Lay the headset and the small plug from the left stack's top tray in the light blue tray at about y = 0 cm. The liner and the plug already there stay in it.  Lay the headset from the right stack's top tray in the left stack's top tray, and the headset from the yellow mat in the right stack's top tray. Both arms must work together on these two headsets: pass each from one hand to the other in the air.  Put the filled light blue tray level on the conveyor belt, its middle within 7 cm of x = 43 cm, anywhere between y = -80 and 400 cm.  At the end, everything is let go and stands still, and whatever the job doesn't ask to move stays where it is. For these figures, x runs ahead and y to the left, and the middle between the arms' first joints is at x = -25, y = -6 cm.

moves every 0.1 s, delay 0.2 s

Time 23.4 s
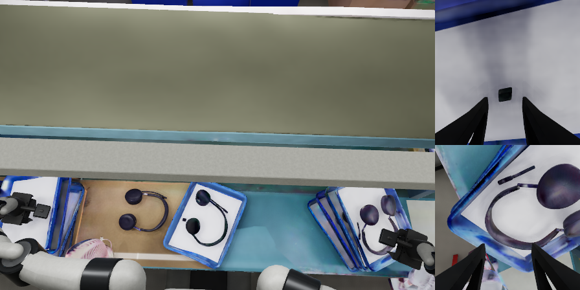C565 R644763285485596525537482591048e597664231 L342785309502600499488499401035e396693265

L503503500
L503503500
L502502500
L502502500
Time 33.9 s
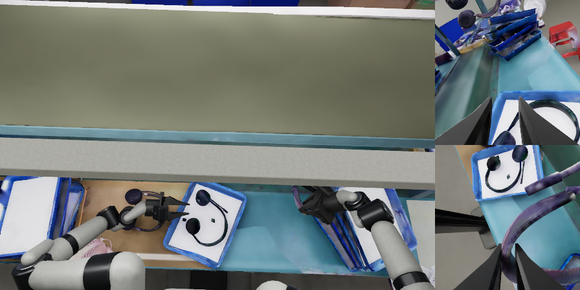C565 R561740308434575500542536583014e595660228 L480765313599513503497539408027e395709259

R429501509489501523490 L498498501
R430501509489501523490
R431501509489502522490
R430500508489502522490
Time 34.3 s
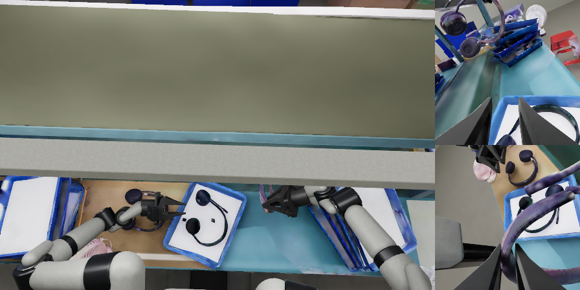C565 R534741311414551492528559576013e598669242 L479764312600510502498539408027e395709258

R430499507489501523490
R437499507490501521490
R443498507491501519490
R460498506494501514490
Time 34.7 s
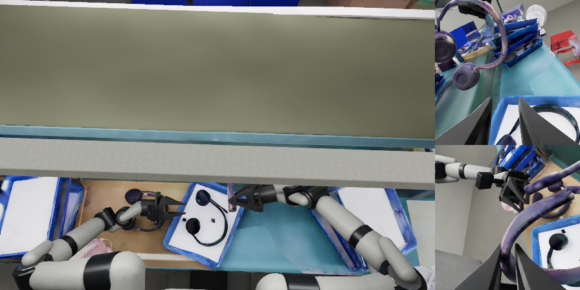C565 R508742314403523489511575565013e598682255 L479764313600510502498539408027e395709258

R473496505497501510490
R488496504498501505490
R496496504
R498495503
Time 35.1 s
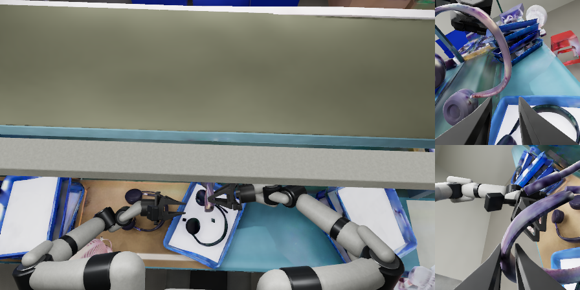C565 R497742316401510489501580560013e596691263 L479764313600510502498539408027e395709258

R498495502
R498495502
R499497501
R499498501
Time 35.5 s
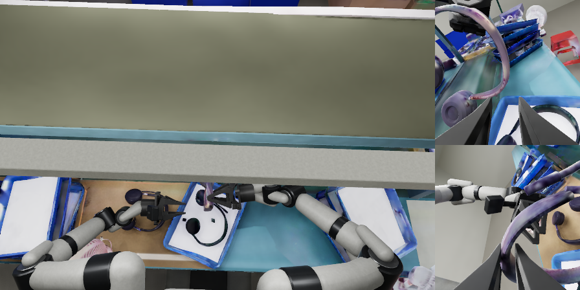C565 R497742316401509489501580560013e596692263 L479764313600509502498539408027e395709258

hold
hold
hold
hold
